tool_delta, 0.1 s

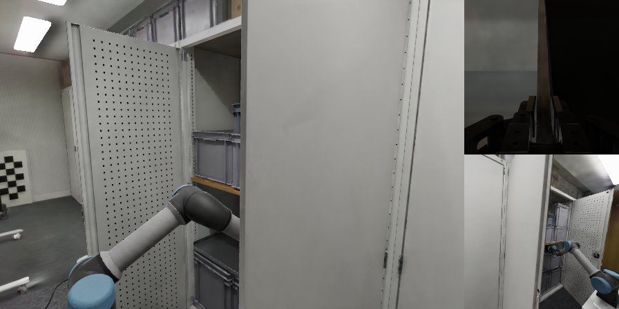R 295 597 1298, 63 48 62, 70 0 -71, 14. Camera 728, 0 14 99, 100 0 0

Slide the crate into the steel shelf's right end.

R505529508499501500486
